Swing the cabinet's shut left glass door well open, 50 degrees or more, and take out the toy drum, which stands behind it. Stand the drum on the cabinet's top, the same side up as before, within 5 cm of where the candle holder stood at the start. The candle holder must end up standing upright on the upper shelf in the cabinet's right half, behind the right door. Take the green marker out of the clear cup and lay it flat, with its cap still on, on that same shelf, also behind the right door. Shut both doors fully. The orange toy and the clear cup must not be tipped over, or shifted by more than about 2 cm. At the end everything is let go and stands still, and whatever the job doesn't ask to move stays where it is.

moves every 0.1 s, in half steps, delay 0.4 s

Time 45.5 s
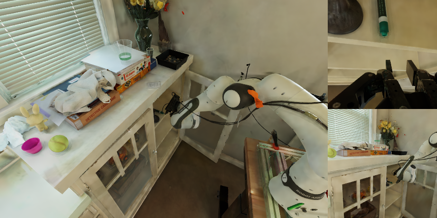C544 R514721474464576554550467580025e581599383

R599366487505456458500
R589358502502454458494
R581354513500454458500
R574354518499454460495
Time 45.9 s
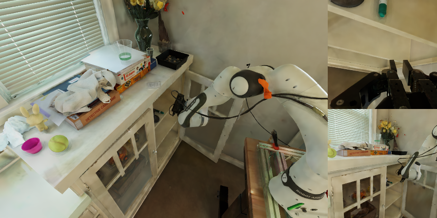C544 R526714471467579552534458584017e586585384

R572358522497454461500
R568362523497454461495
R567366525497452463500
R567368529497452463500
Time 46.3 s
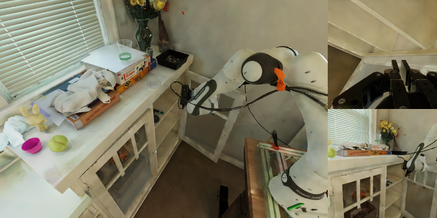C544 R539695477474582550510451586011e591566381

R568368533497450463500
R571374542495450465495
R572378550493448465495
R570404550490452468500
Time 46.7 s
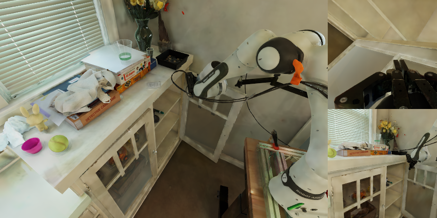C544 R549676485479587546486451586005e597552376

R566430551490456472500
R560450548489460474500
R536474533492468483500
R537486541492470485500
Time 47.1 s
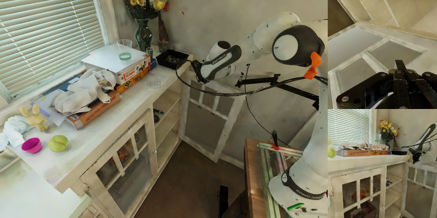C544 R560660491485590540464457583000e604544372

R542498548492472485500
R542502552492474487500
R549518559492476487500
R548534561491478489500
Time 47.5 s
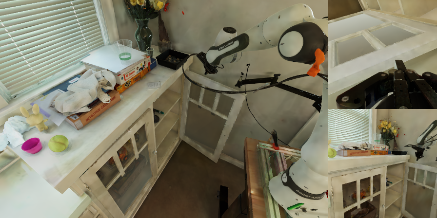C544 R572649499490594533447467578001e609544373

R532532549493480491500
R517554539497484494500
R505572527499486496500
R498578518499486496500
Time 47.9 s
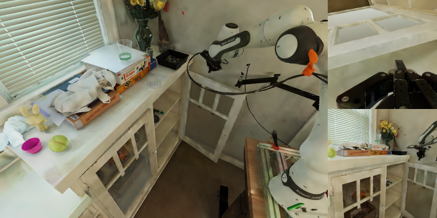C544 R580650505493596528440474575001e611548377

R494576515500486498500
R494570517502488498500
R487546508504486499500
R480522497504484499500
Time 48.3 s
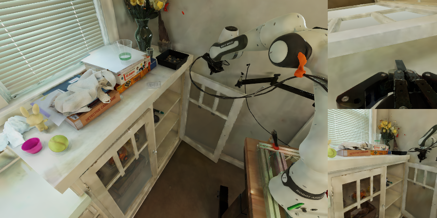C544 R584658509495597525437477574001e612555383

R469504478506476497500
R459494458509470495500
R455492431513460494500
R454490407515452492500
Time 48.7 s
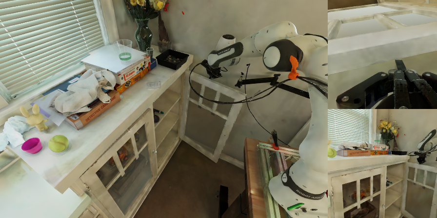C544 R584668509495597524436478574001e611560386

R460488406511458493500
R454490387509456491500
R449490378509452491500
R454488391511454491500
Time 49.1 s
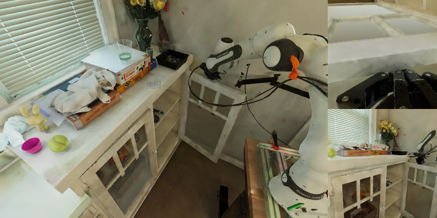C544 R580670508493595529429475566001e610558385

R450488389511452489500
R448486390513450490500
R452484403513454490500
R446484402513454490500
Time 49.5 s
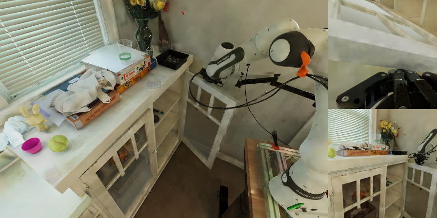C544 R575670499491594534420473554001e610552381

R440484403515452490500
R445484414513454490500
R437486413513454490500
R430484416515452490500
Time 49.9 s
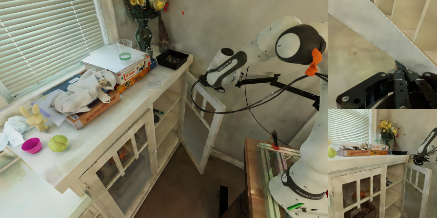C544 R567670486487592537410473534001e609546375

R435484423515454490500
R429482424517454490500
R425482428517452490500
R432482435517454490500
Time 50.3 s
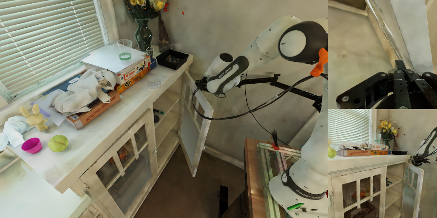C544 R559670476483590540405474517001e607543371

R428482436517454490500
R423482438519452490500
R427482442517454490500
R418482445517454490500
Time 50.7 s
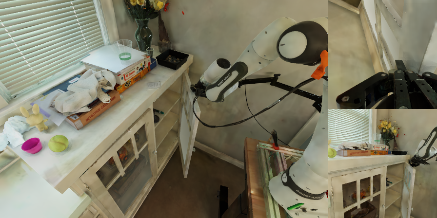C544 R548670468478588543403477497001e603541368

R412484448519454490500
R413486452519454490500
R407490456519454492500
R402496461519454492500
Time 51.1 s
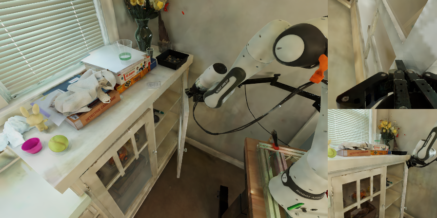C544 R538670461473585545404480479001e598541366

R399498469521454493500
R424500482517464492500
R417500487517464494500
R411498490519464494500
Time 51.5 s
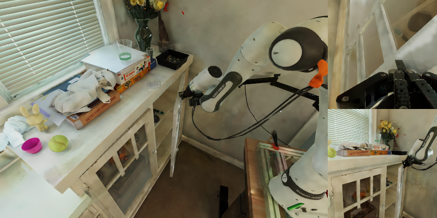C544 R526668454467583545409485462001e593541363

R406498492521462495500
R402500493521462495500
R400500493519464494500
R414500497517468494500
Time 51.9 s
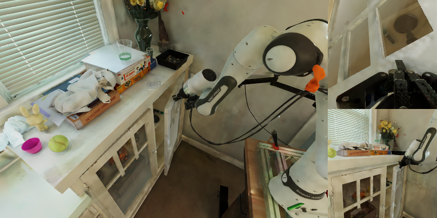C544 R515668451463581545415490449001e588544361

R429500501515474496500
R449500503511478495500
R461502503511482495500
R473502503509484495500
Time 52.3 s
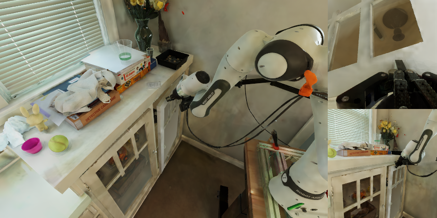C544 R503668449458579546422495438001e583547361

R478502497507486495500
R492504481506486497514
R502508466506486497508
R504518438506484497525
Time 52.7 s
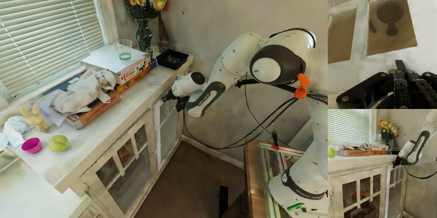C544 R497668450456577546425497434001e581550362

R503528414506482499516
R502528409504484499517
R486532407504482499527
R474534410504480499520
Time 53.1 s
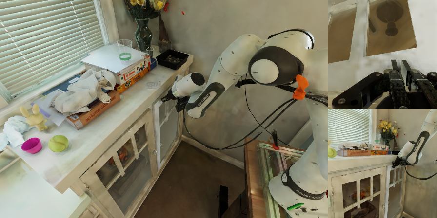C544 R497668450456577547426498433012e579550361

R461536412506478499519
R455540413506478499529
R453542413508478499520
R451542415508478499519
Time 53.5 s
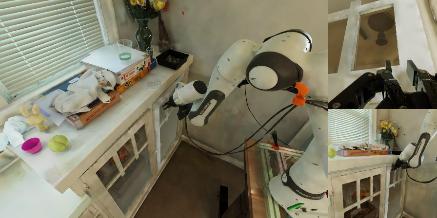C544 R496673438453576545429498430034e575551356

R445540426508478501522
R443536440508480501513
R445530456508480501512
R449522471508484501500
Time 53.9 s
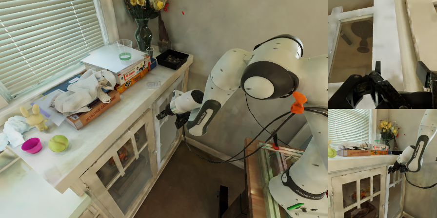C544 R490679426450576542434498425062e570554352

R452516484508486501500
R453510492508488501500
R456508496508488501500
R460506497506488501500
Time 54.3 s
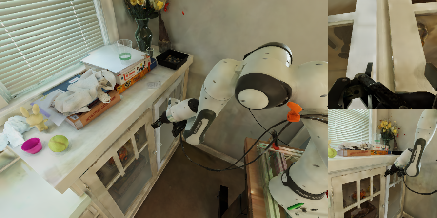C544 R484684418447575540438498422079e565558349

R464508495506488501500
R469508494504490499500
R471508494504490499500
R470506496502490498500
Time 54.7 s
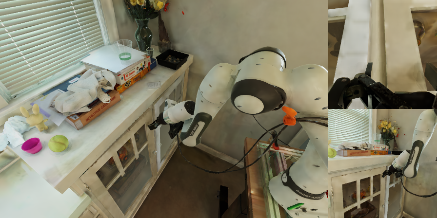C544 R479686417446574540439498420080e562561348

R472506494502490498500
R477506493503490496500
R483506492503492496500
R487506490503492496500
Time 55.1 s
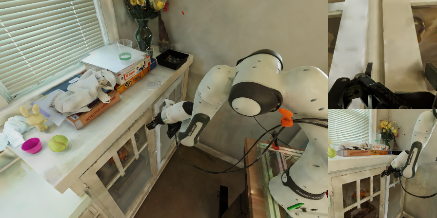C544 R476686418445573540440499420080e561563349

R489506491503492496500e506502513
R489506489503492496500e506502513
R491506491500492498500
R495502495
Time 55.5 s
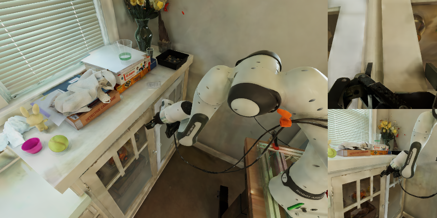C544 R474686419444573540440499420080e561564349

hold
hold
hold
R499498496
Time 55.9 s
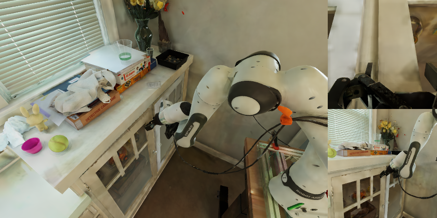C544 R473687417444573539443500418080e562564350

R499498496
hold
hold
hold
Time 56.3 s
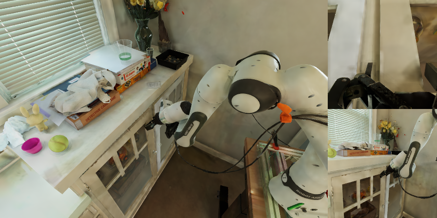C544 R473687418444573539443500418080e562564352

hold
R502498498500500500460
R502498498500500500460
R502498498500500500460
R502496502500500500460
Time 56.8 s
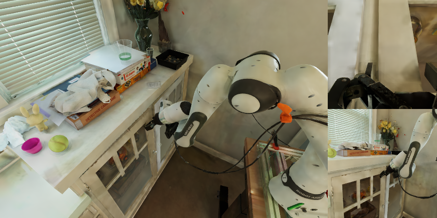C544 R473687418444573538444500417080e562564352

R498496500500500500460
R498496500500500500460
R498496500500500500460
hold
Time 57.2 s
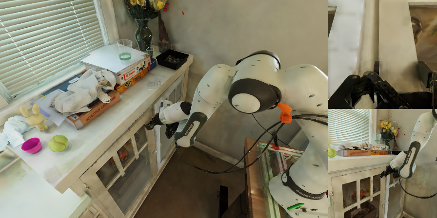C544 R473687418444573538444500417061e562564352

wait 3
R507496495500504500490
R515496490500506498490
R540496473497512496490
R562496456495520493490
R558496457495518493490
R570496447493522493490
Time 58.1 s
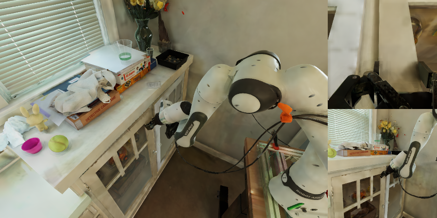C544 R473687418444573538444500417061e562564351

R575496439493524493490
R575496437493524493490
R580496428491526493490
R581494422491528493490
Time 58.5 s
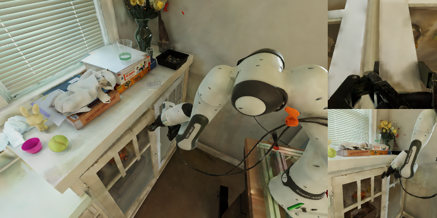C544 R479687414448575540439500421061e562561346

R574494427493526493490
R570494427493526495490
R566494428494524497490
R552494440496520499490
